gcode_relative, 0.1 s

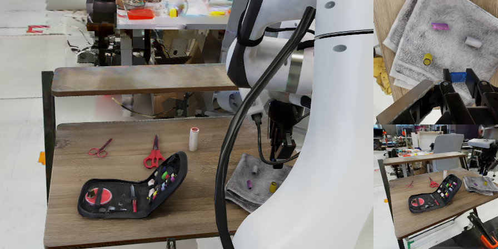R 559 -107 80, -3 0 -100, 100 -3 -3, 26. Camera -254 204 704, 83 -10 -54, -9 -99 5

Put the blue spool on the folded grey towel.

G91 G1 X0.5 Y-1.9 Z-4.9 A0.0 B0.0 C0.0 S0.0
